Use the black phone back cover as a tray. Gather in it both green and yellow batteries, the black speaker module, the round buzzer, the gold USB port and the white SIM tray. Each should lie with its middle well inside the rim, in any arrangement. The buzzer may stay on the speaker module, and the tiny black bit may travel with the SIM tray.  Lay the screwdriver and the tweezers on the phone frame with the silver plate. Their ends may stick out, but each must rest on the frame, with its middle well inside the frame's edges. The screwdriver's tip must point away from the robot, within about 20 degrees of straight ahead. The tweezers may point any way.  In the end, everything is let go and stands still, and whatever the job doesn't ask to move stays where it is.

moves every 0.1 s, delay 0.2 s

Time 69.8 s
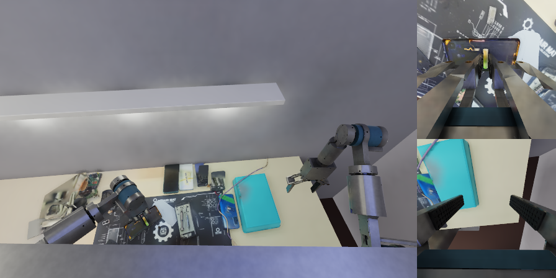C551 R596696338501600500600499500093e601634269 L430739323499600500579501561015e388638259 E500550

hold
hold
L500494500
L500488500
L493483508500500500508
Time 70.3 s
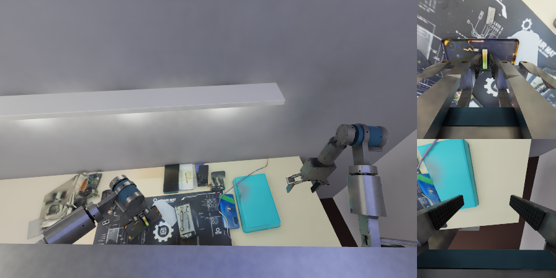C551 R596696338501600500600499500093e601634269 L430738323500600500579500561018e387638259 E500550

L486480517500500500508
L484478521500500500506
L485478520
L491487512
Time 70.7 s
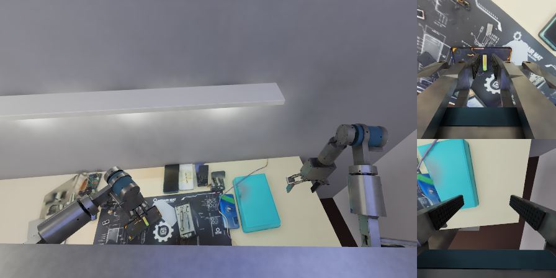C551 R596696338501600500600499500093e601634269 L427731327500600500579500561024e385637262 E500550

L498497503
hold
hold
hold
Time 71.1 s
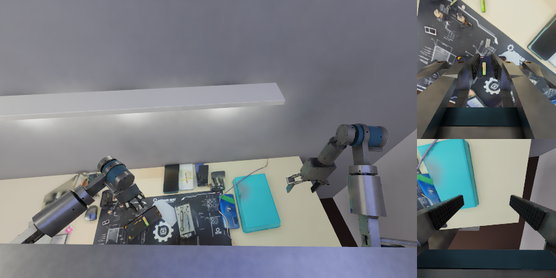C551 R596696338501600500600499500093e601634269 L424726332500600500579499561024e384635266 E500550

L496504505e500499504
L485511519500498501500e499494514
L472517534500496501500e498488526
L464517544500495501500e497483533
L461514546500493500500e497481534
L466509538501493499500e498483528
